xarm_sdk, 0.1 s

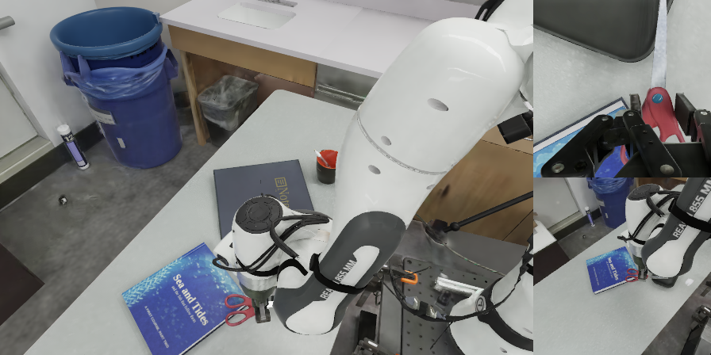R 471 68 81, 1 0 -100, -44 90 -1, 33. Camera 370 341 809, 20 -65 -73, -96 -29 0
arm.set_servo_cartesian([470.9, 67.9, 81.0, -179.6, 0.6, -153.7])
arm.set_gripper_position(343)

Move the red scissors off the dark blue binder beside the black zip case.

arm.set_servo_cartesian([439.0, 108.3, 81.7, -180.0, 0.1, -152.2])
arm.set_gripper_position(0)
